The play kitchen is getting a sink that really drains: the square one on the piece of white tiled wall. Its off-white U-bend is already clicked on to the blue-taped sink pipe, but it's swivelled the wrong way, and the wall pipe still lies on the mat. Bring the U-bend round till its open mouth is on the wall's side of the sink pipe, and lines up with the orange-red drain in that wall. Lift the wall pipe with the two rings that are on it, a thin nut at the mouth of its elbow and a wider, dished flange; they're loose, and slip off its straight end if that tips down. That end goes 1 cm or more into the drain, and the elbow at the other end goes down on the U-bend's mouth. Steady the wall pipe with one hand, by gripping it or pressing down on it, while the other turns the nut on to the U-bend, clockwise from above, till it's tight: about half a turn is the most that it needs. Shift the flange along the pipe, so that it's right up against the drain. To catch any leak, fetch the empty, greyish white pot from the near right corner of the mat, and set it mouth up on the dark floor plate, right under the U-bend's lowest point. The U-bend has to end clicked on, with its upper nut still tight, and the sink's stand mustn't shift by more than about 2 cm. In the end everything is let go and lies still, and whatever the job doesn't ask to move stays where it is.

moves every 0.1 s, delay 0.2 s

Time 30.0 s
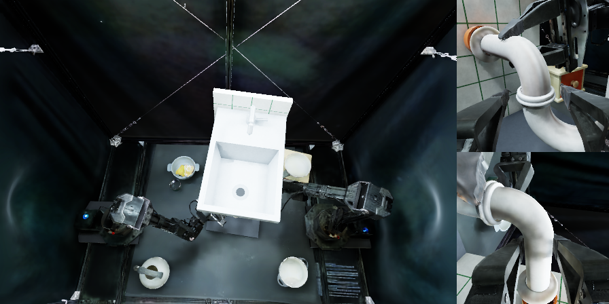C564 R500757342404526514474403500029 L504767334566486574575501434058

L500497498
L500497497
L500497497
L500497497
L500498497
L500499498
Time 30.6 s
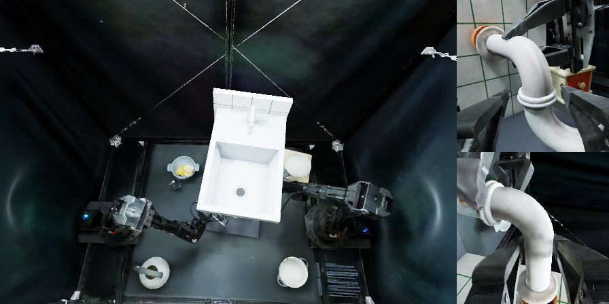C564 R500757342404526514474403500029 L504767335564486576577501436058

hold
hold
hold
hold
hold
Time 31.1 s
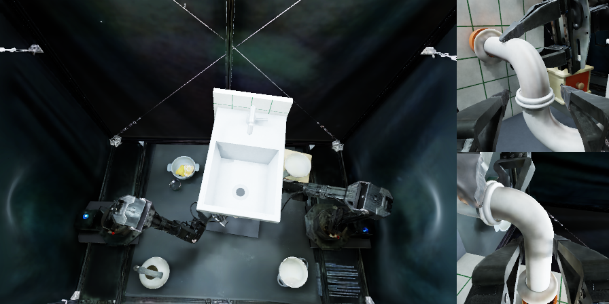C564 R500757342404526514474403500029 L504767334565485575576502435058

hold
L500499500500499500460
L500499500500500500460
L500499500500500499460
L500499500500500499460
L500499500500500500460
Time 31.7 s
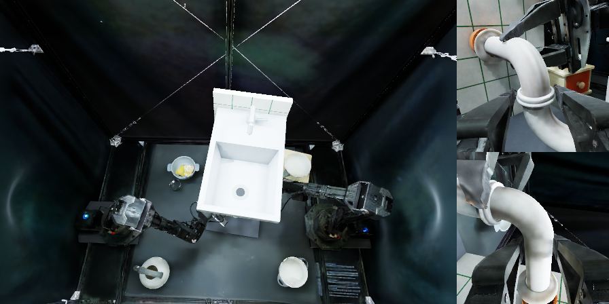C564 R500757342404526514474403500029 L504767334564485575576503435043

L501500500500500500460
L500501500499503500490
L500502499499506500490
L500503498500511500490
L500504498500515500490
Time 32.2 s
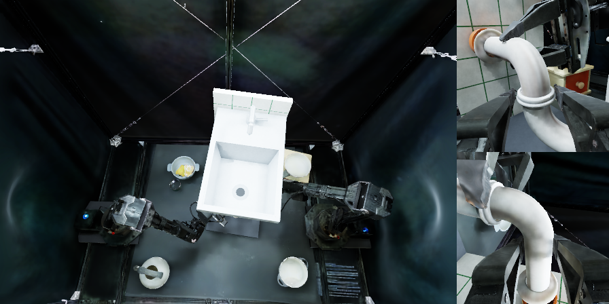C564 R500757342404526514474403500029 L504767334566485573574502433043

L500504497500518501490
L500505497500520502490
L499505498500522502490
L499505498500522502490
L499505498500522502490
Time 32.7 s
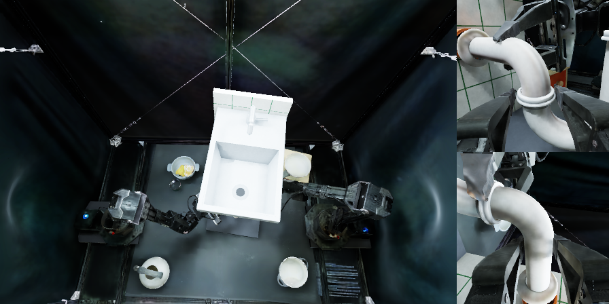C564 R500757342404526514474403500029 L505767333583484553554501416043

L499505498501522502490
L499505498501522502490
L499505498500521502490
L498505498500521501490
L498505498500522501490
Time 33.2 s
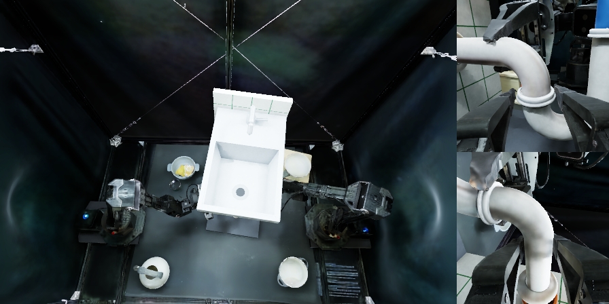C564 R500757342404526514474403500029 L506767332596484522522502403043

L498504499501522501490
L499504499501522501490
L500505499500522501490
L500505500500521501490
L500504500500521500490
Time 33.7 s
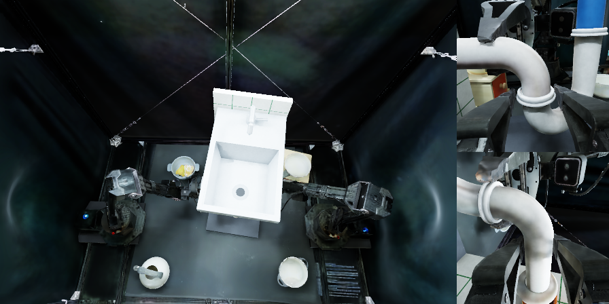C564 R500757342404526514474403500029 L506767331598485488489502401043

L500504500500521500490
L500504501500520500490
L501503500500519500490
L501503501500515500490
L501503501500513500490
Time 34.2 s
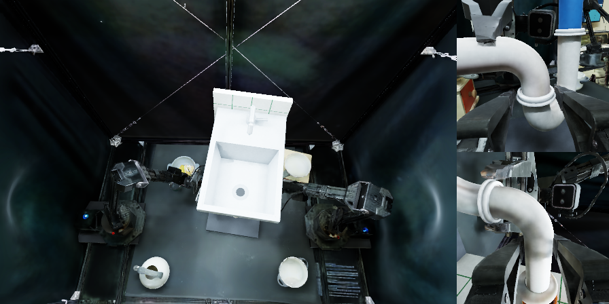C564 R500757342404526514474403500029 L506767329589485458458502409043

L502503502500509500490
L502503502500506500490
L502502503499503500490
L502502502
L502503503
